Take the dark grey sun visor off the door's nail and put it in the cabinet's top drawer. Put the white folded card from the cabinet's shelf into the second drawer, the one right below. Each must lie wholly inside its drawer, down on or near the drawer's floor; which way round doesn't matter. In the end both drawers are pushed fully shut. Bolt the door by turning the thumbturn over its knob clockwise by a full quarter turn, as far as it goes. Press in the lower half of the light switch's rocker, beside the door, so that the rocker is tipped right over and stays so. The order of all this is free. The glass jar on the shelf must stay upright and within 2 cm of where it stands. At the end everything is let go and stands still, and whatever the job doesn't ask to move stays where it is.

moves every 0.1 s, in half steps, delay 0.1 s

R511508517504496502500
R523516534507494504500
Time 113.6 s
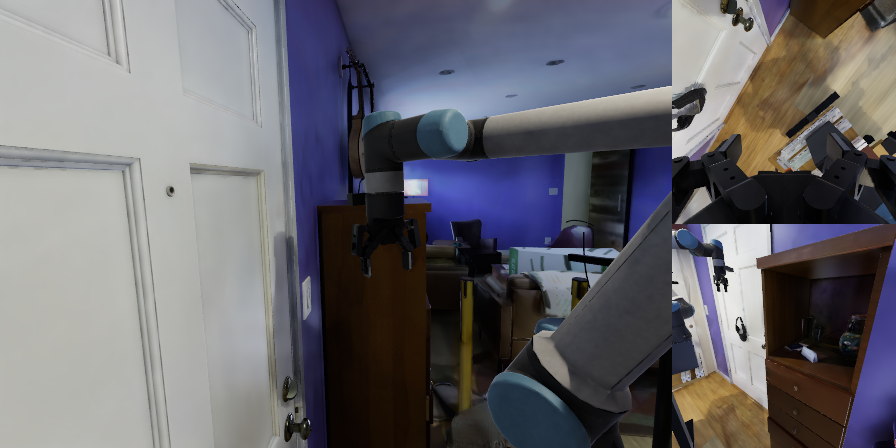C507 R524549409503600499592498539085

R547532569513488505500
R566546599520482506500
R586558625525476508500
R598568645529474508500
R607574654533470510500
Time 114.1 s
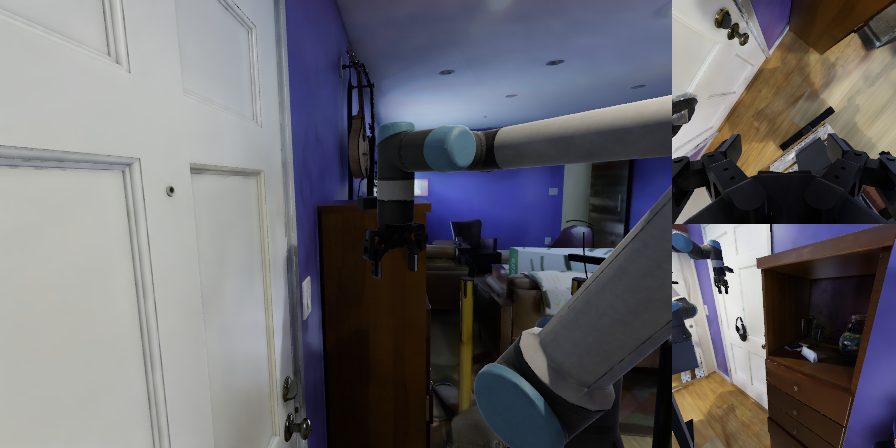C507 R530553421499600507589498546085

R611576661533470510500
R614578662535470511500
R614578662535470511500
R614580662535470511500
R614580662535468511500
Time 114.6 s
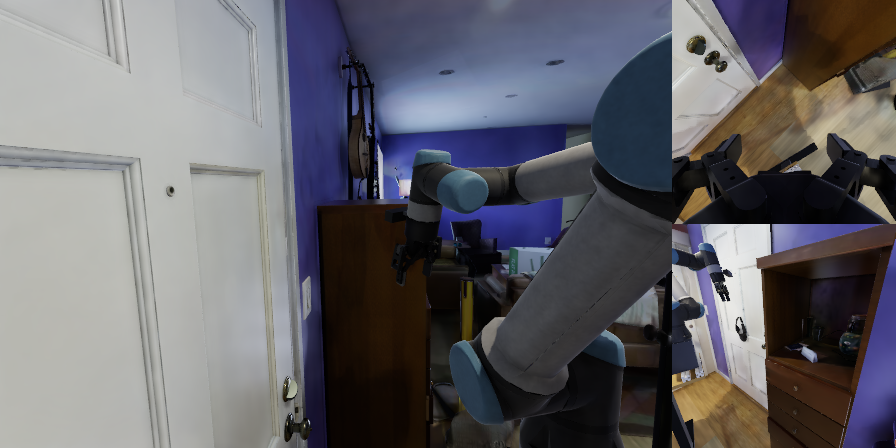C507 R546564446491597523581494558085

R612584662535468511500
R612588659536468509500
R610592658536468509500
R609596655534470508500
R608602653534470508500
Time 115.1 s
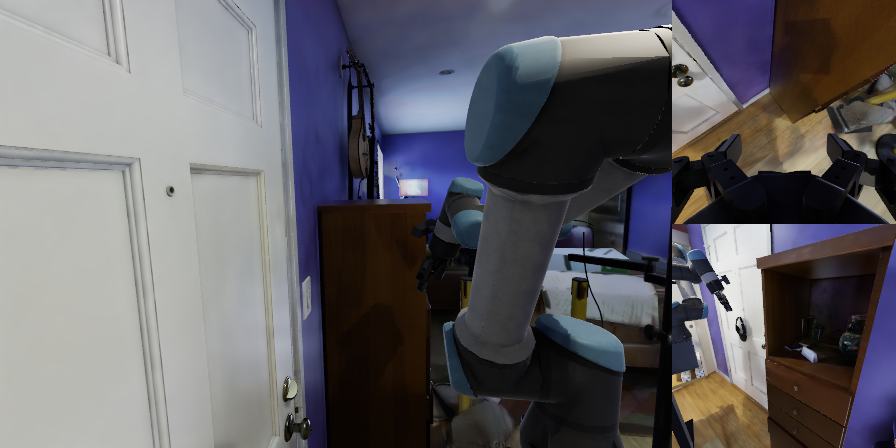C507 R563576471480590538571486569085

R606606652534470508500
R604610648537468508500
R602614647537468508500
R599618644537468506500
R597622644537470506500
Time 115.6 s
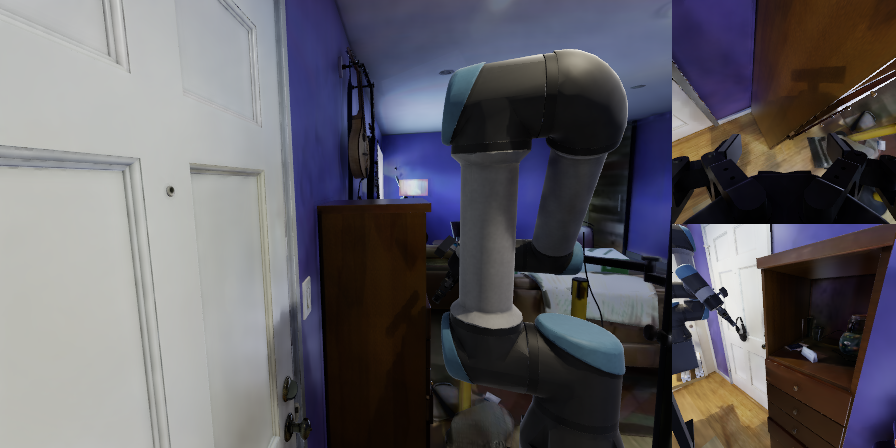C507 R578592495469581550560476576085

R596626642537470506500
R594628641537470506500
R592632640537470506500
R591634637537470506500
R589634638538470504500
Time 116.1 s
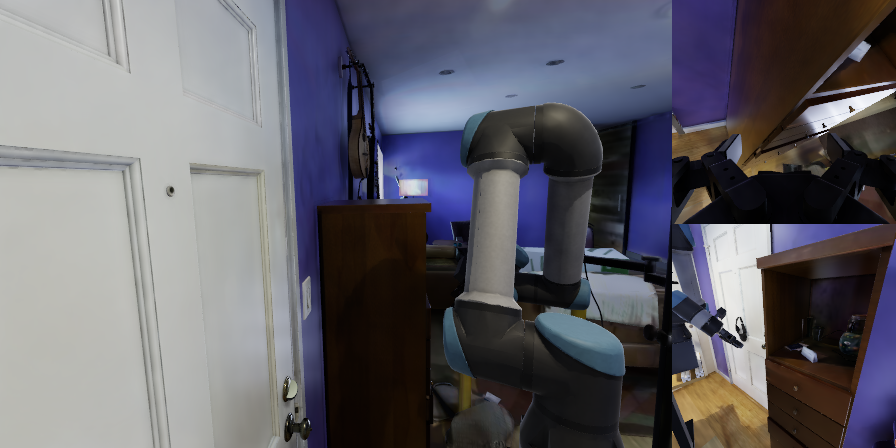C507 R593610517458569559548462579085

R586636639538470504500
R578638641540470501493
R568640643541468499493
R553642646542468497483
R540642649544468493483
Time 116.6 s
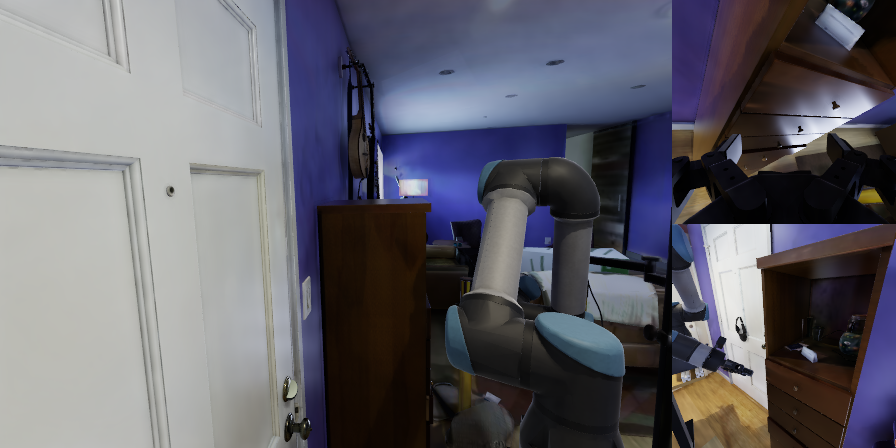C507 R605629539447555564536446576082

R524644654545468492474
R510644656545466487475
R497634645543468486472
R487624635541470485474
R483604611533476488478
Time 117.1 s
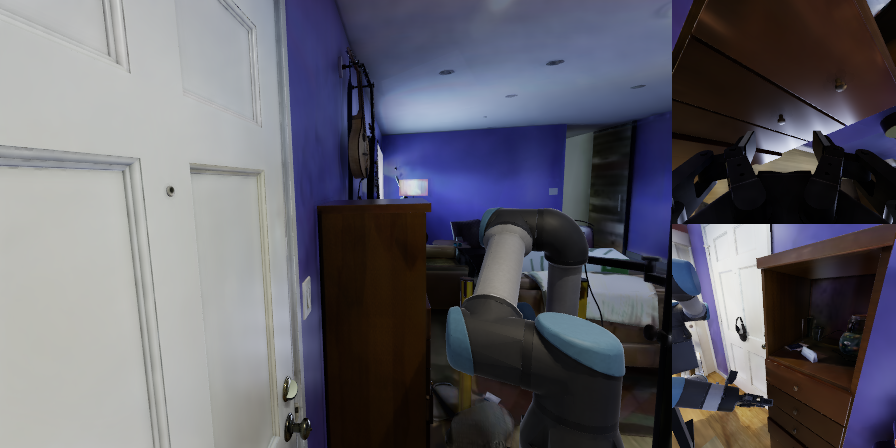C507 R610650563439543566521428566055

R483588590528480490483
R485562560519486494491
R488542537511492497494
R491526518505496498500
R494516508
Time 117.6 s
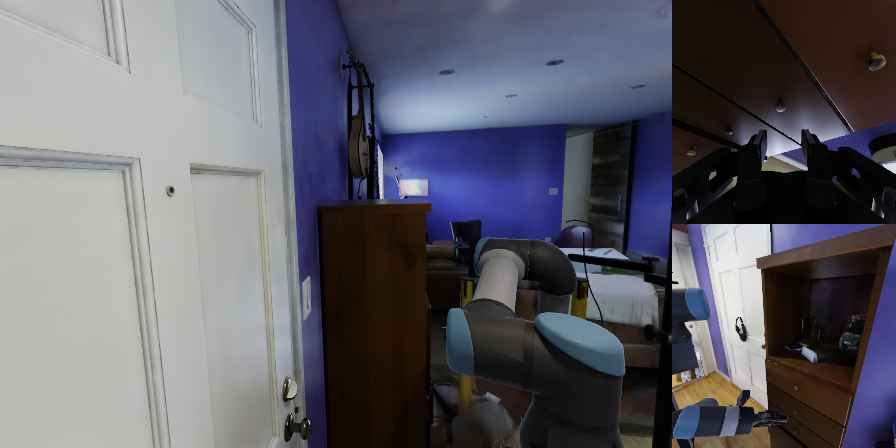C507 R608661576435537566511418557036

R495510502
R496508500
R496506498
R497504496
hold
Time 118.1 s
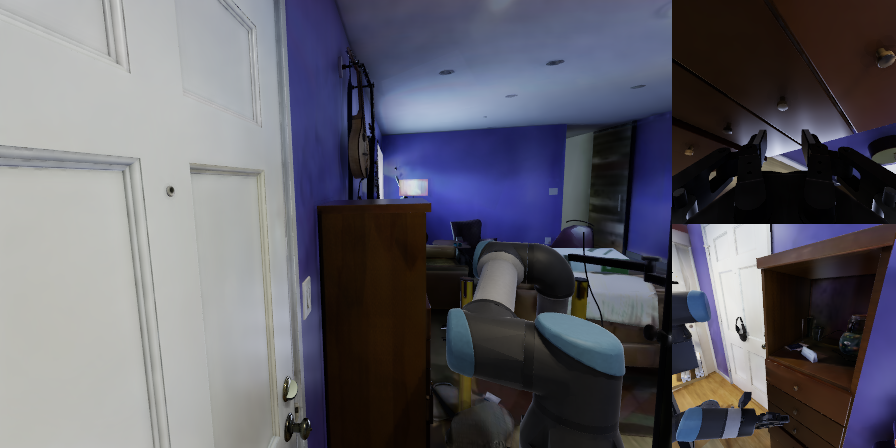C507 R608662577434537566510418556036

hold
hold
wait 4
R495498506
R486500511
R469504520
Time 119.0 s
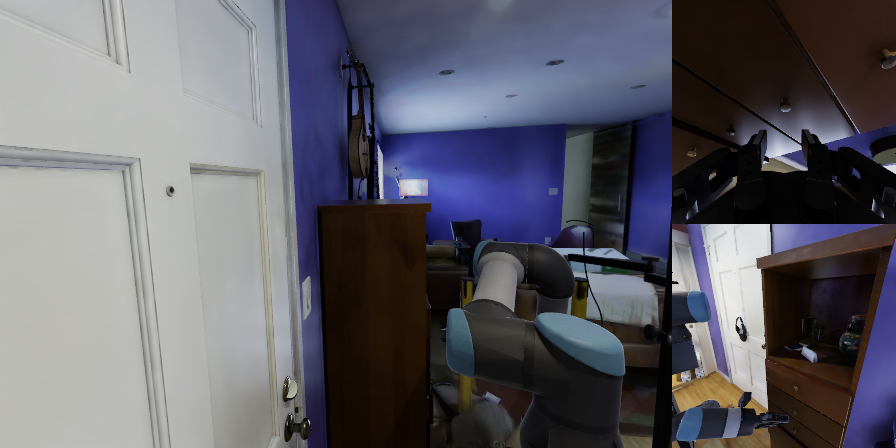C507 R607663576434537566510418557036

R454510528
R445514528
R441514528
R449512521500500500494
R456508516499500502494
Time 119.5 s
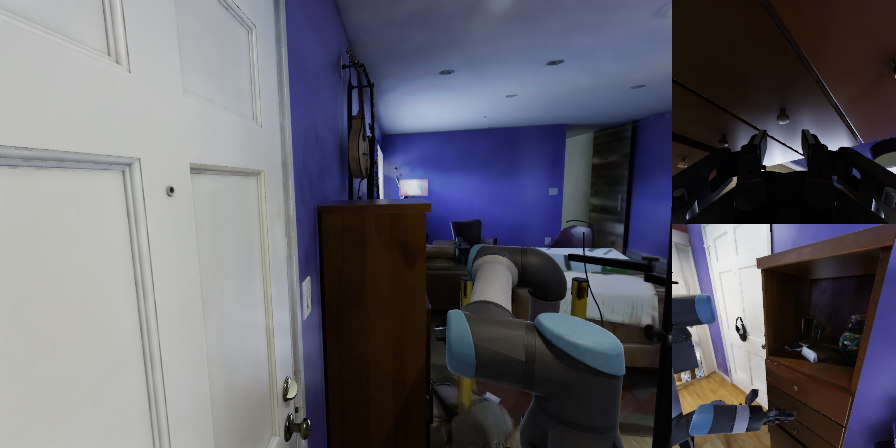C507 R601664579434537566510418556036

R468506510499500502494
R476506508
R482506504500500500492
R487504504500500500493
R490504502500500500493
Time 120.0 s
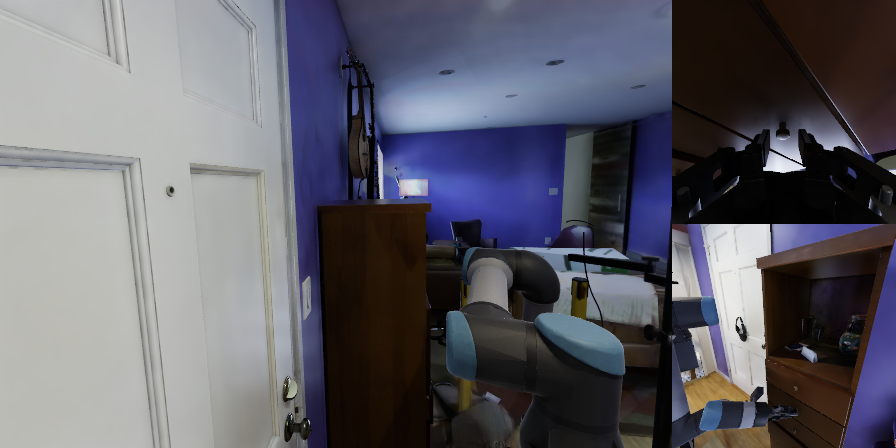C507 R596664581434536566511418556030

R492504503498500499493
R495504502498500499491
R497504501498500499492
R497504501500500500492
R499502502500500500492
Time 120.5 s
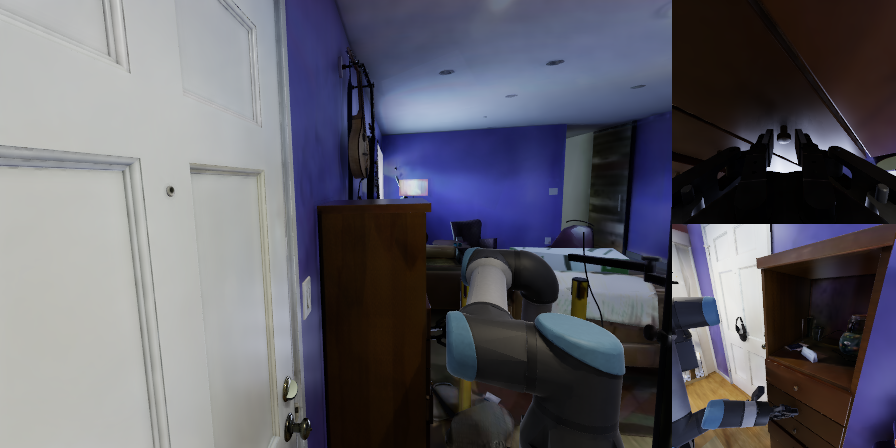C507 R595664581434537565511418557020

hold
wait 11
R509500500
R519500498
R539500495
R556500491
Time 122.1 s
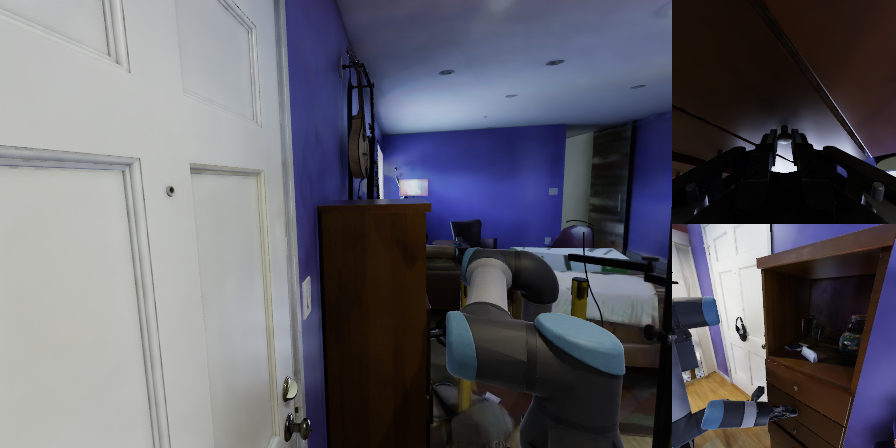C507 R596664581434537565511418557016

R579500487
R596500484
R608500482
R617500479
R621500479
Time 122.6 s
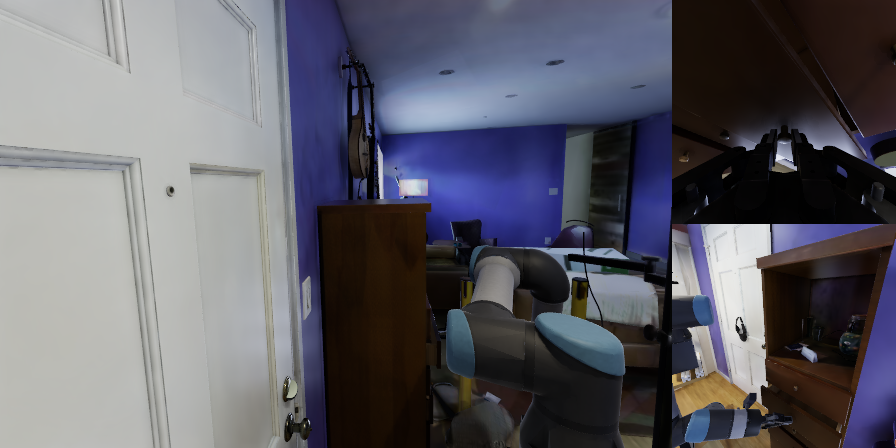C507 R606664579433536565510418556016

R624500478
R624500478
R624500478
R624500478
R625500477
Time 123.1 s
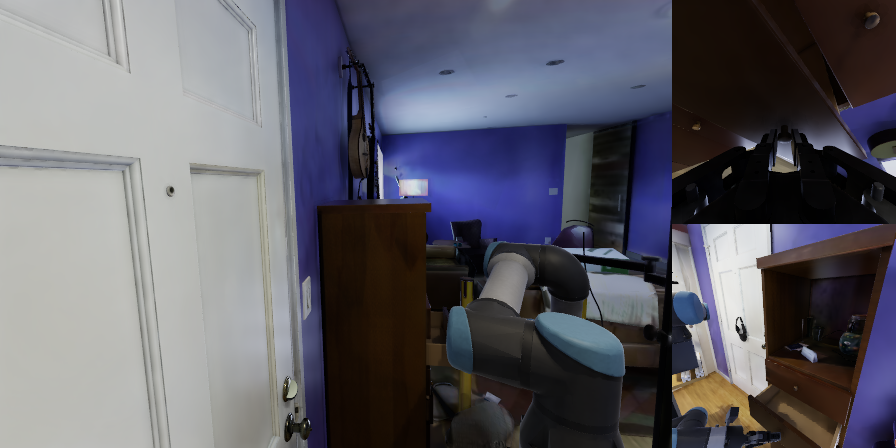C507 R623664576433536565511418556016

R617500479
R609502480
R594502483
R579502487
R556502491
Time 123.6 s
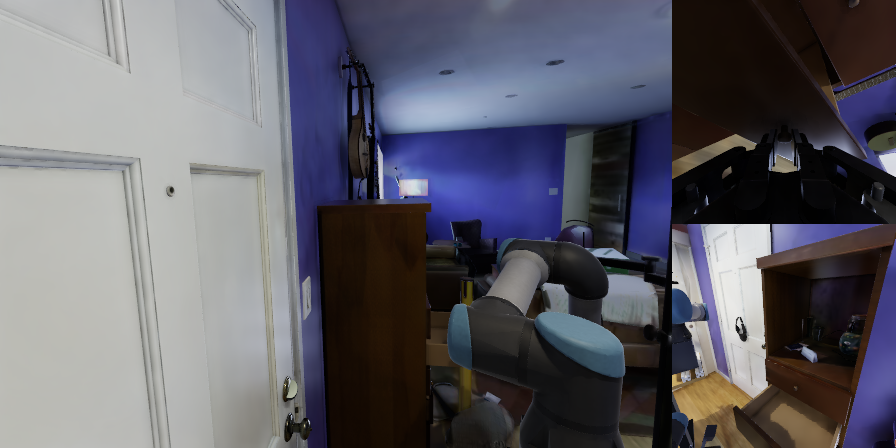C507 R639664573433536565511418556016

R538502492
R522502496498500499520
R515502497498500499520
R510502498498500499520
R510502498498502499520
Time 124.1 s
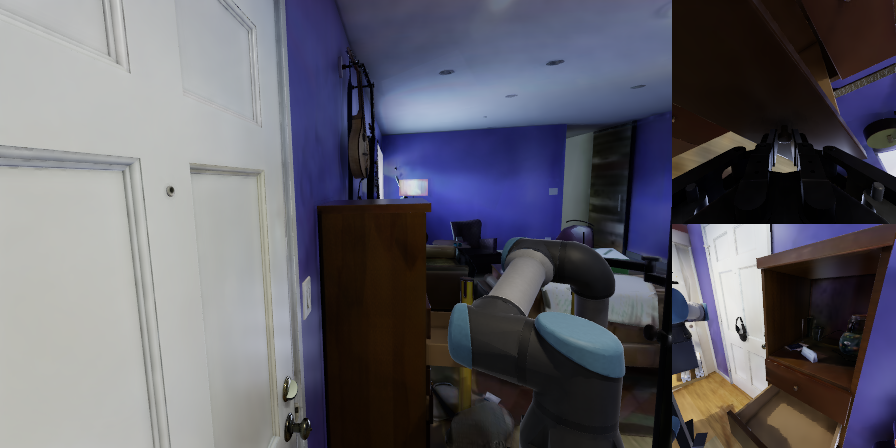C507 R644665572433536565511418557021

R507498499500502500509
R507498499
R504496500
hold
hold
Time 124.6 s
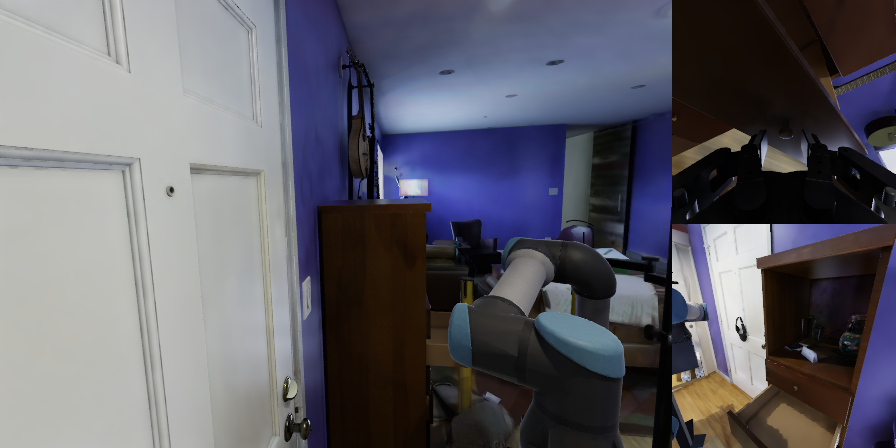C507 R645665572434537565511418557036

hold
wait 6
R514490487
R527480474
R532436469
R533394467
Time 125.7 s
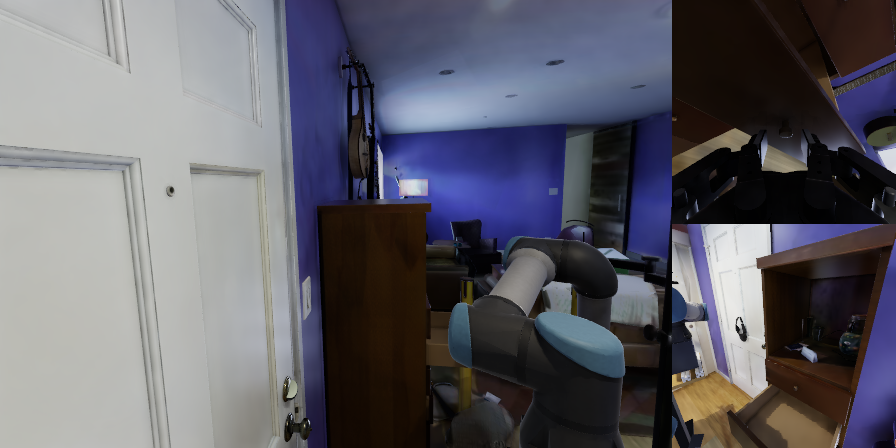C507 R646664571434536566511418557036

R515352479499496497500
R497322487498494495500
R462312499496484491500
R431312507493476487500
R398324515489466483500
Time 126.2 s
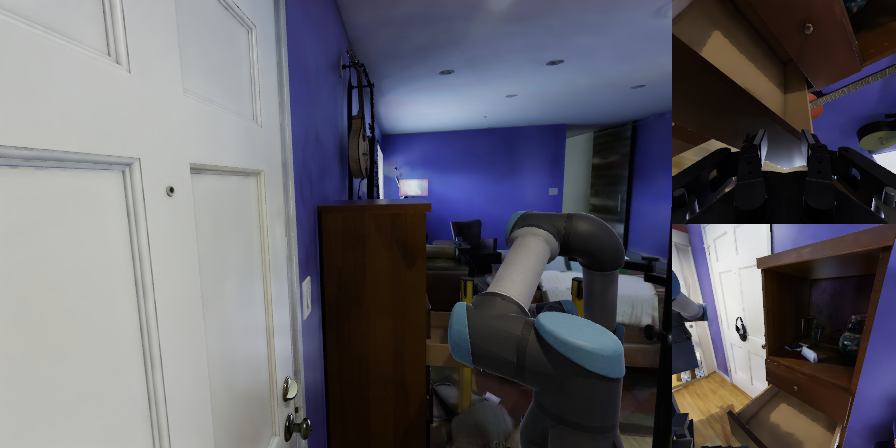C507 R647643568433538563508419558036

R374334518486456479500
R357344521485452477500
R349348523484448474500
R338356527484446474500
R332364528482444473500
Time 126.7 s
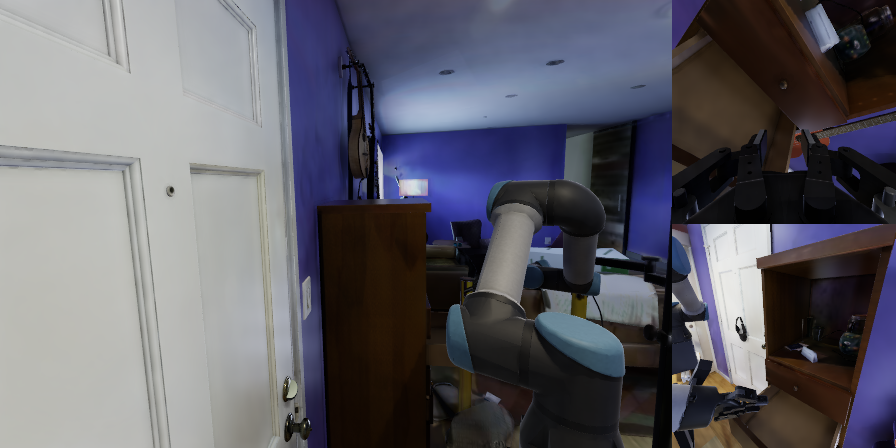C507 R629619571425549545487423563036

R322384532482444473500
R312400533482444473500
R304428536482444473500
R297448539484446474500
R307474538485450477500
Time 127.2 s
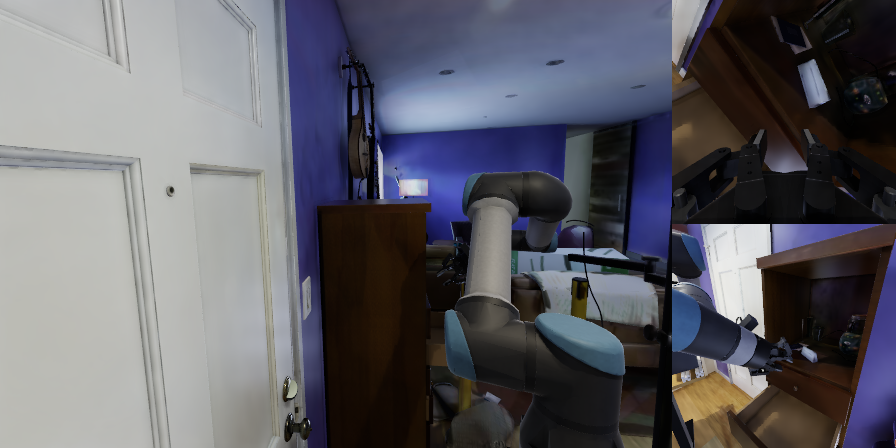C507 R602602576424563517459433562036

R319494537486456479500
R349506530489464483500
R374512525489470486500
R415512517494480490500
R447512511497488494500
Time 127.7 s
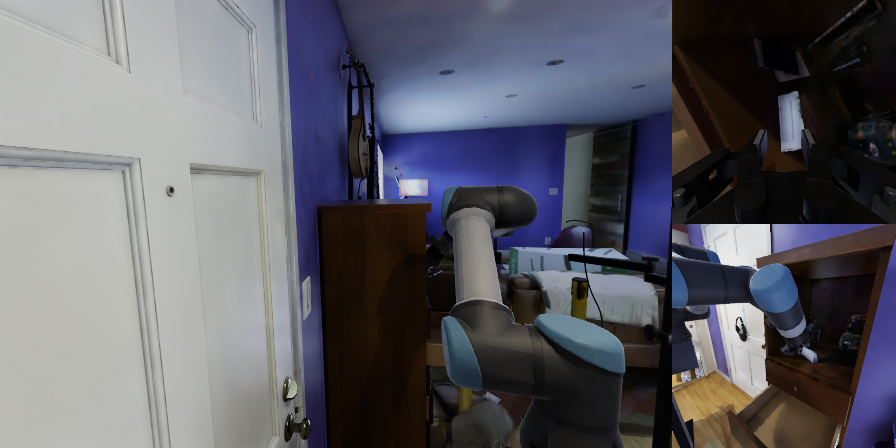C507 R577600582429571497440442555036

R470510505497494496500
R486508502
R493508501
R497508501
R500508500
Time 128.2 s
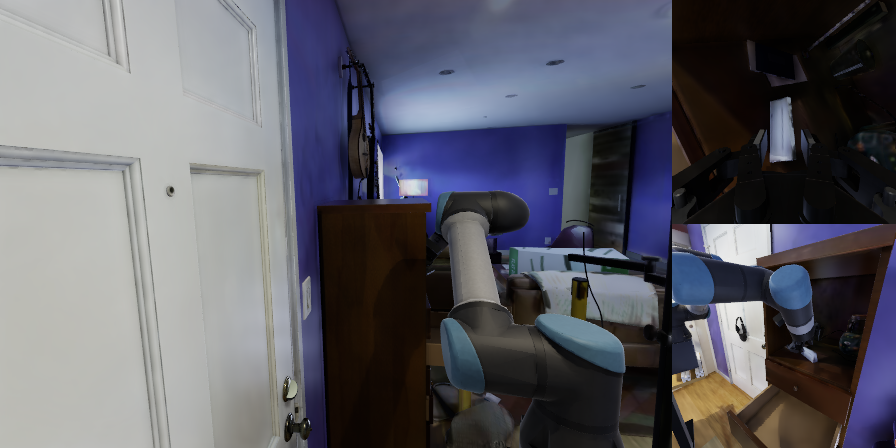C507 R572600583431572493436444553036

R500506500
hold
hold
hold
hold
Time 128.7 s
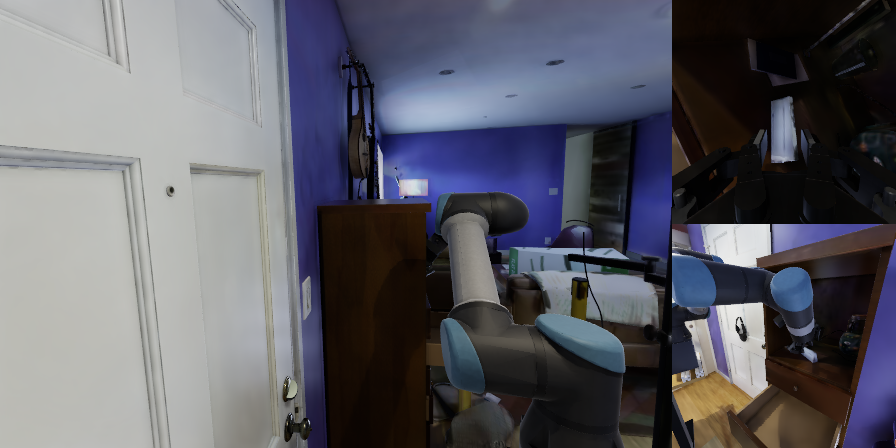C507 R571602583431572493436444553036

hold
R493504501498498499500
R486512502497498496500
R470524502493496492500
R457536505490496488500
R453542503489496487500
R453546500487496486500
R459542497490498488500
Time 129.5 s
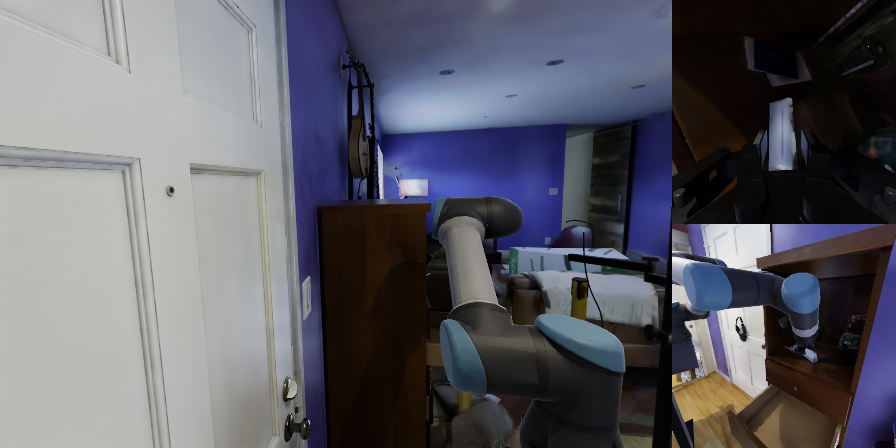C507 R567605583434575489433449554036

R466538496491498491500
R475530496493498492500
R481524497495500493500
R488516498
R492510498
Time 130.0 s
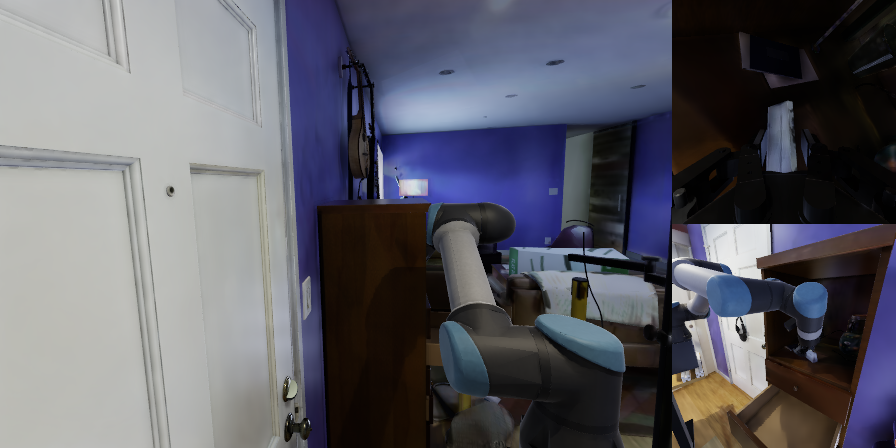C507 R562611582438577485430455556036

R496506500498500499464
R497504501500500500464
R498502499500500500464
hold
R498500499500500500476
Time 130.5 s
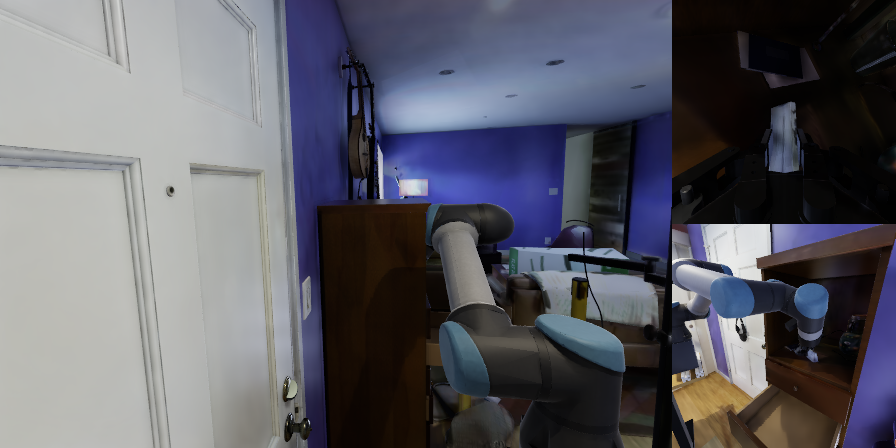C507 R561611582439578484430456556022

R498500499500500500479
R498500499500500500479
R498500499500500500479
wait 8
R506490501501498503490
R514480503
R545468501503498504490
R573458497505498503490
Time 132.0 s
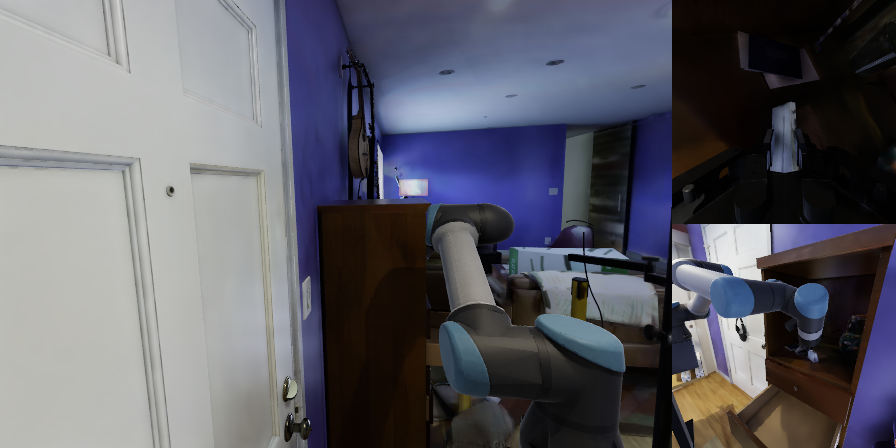C507 R562611582439577484430456556020

R612460488505494498490
R643462479507490495490
R670472475514478487490
R687480473519468481490
R684488476525458477490
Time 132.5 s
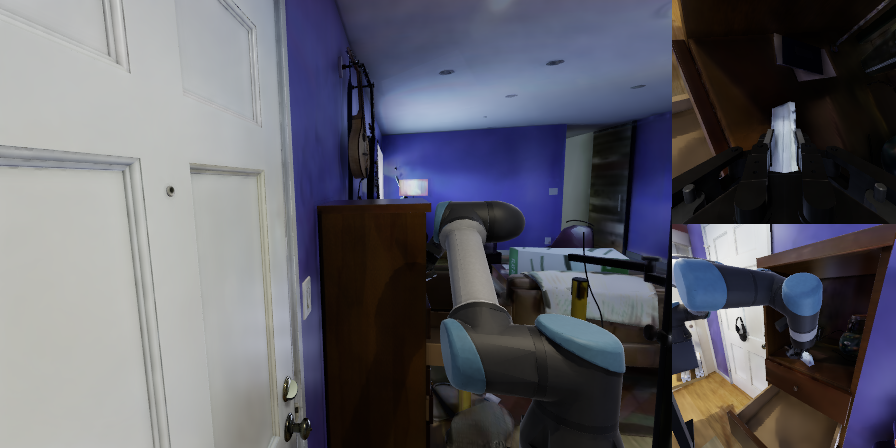C507 R578608580441579483427455551020

R677494479528452476490
R650496483527456478490
R627494489524460481490
R589492494518472487490
R558490496512482490490
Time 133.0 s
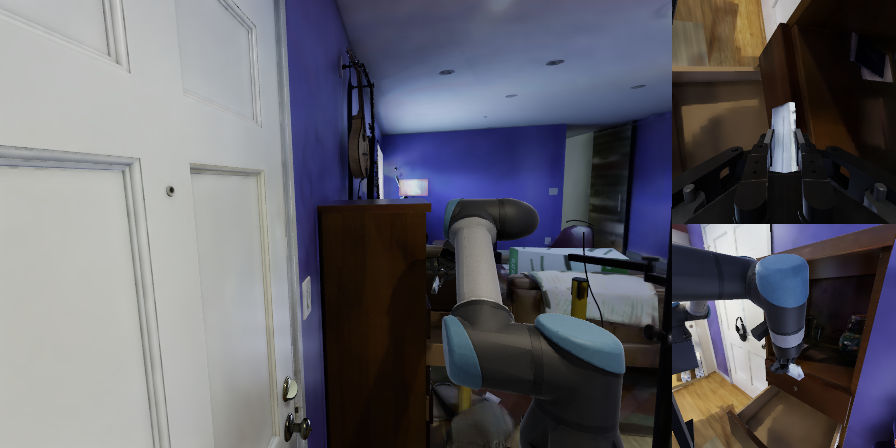C507 R602609577454587482413459528019

R534488500507490495490
R520488501504496497490
R512486502
R508486502
R506488501
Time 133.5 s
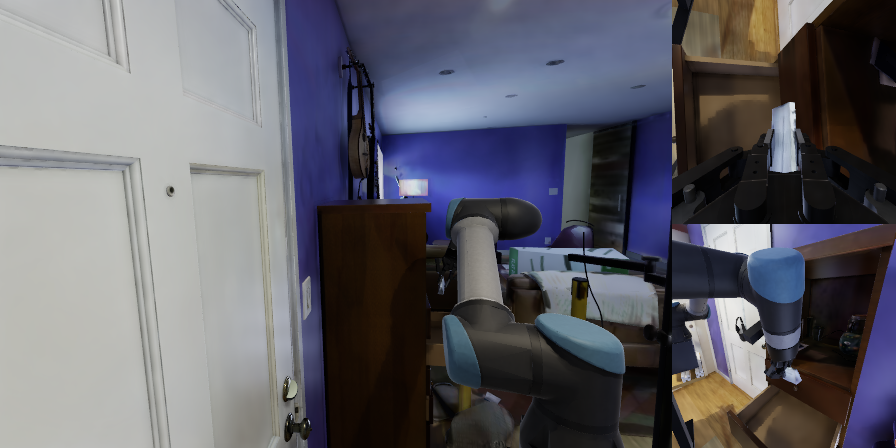C507 R607609577457589482411461521019

R504490500
R502492501
R500496500
hold
hold
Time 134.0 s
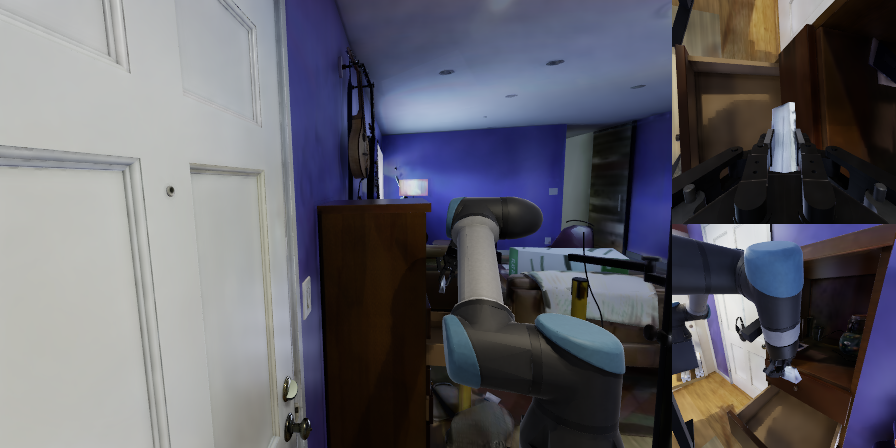C507 R608607577457589483410461521019

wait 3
R498524499
R500544500
R500584500
R500620500
R501656498
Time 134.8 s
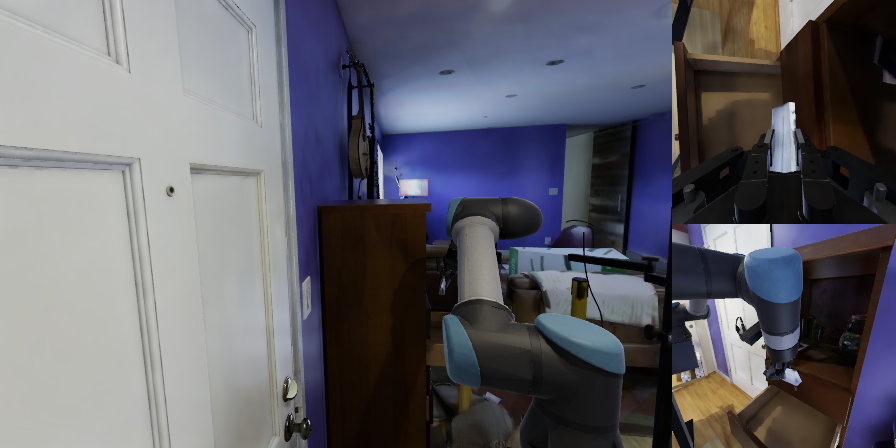C507 R608611577457589483410461521019

R502680496
R502694496
R503702495
R503704495
R503704495
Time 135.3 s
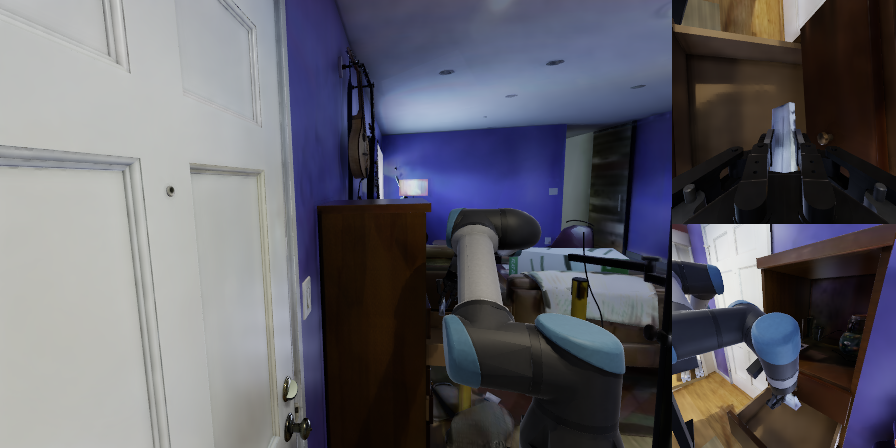C507 R608635577457589484410461521019

R501680494
R501654494
R501620494
R501596494
R500572496
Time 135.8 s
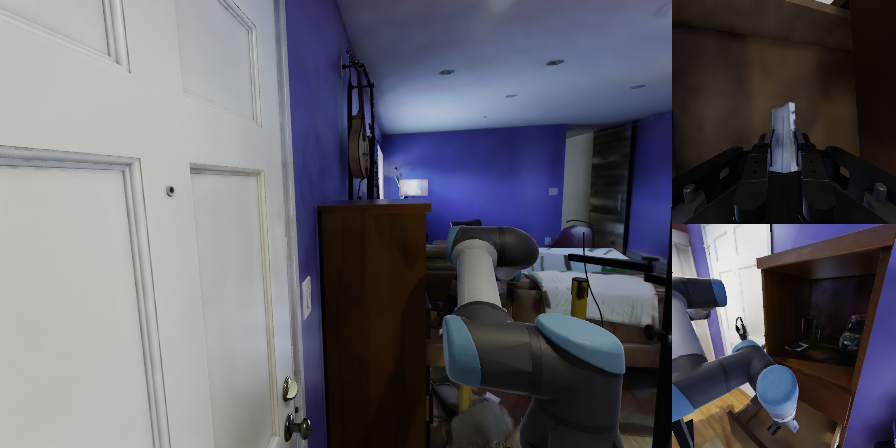C507 R608658577457589483410461521019

R502558496
R502542496
R502530496
R502522496500500500517
R500516496500500500517
